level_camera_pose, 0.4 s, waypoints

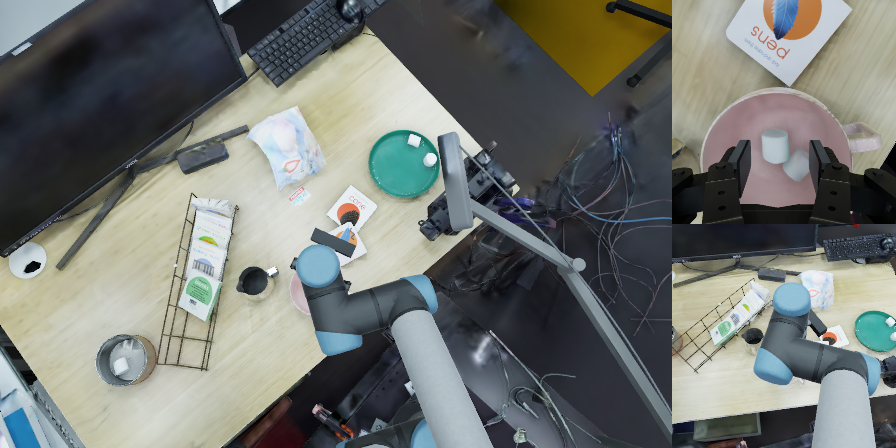R -26 1243 157, 0 100 4, 91 1 -41, 40. Camera 1372, 1 98 22, 100 -1 0
R494811289500600504591501459040

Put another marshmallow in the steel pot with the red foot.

R518814323508595530592504461040
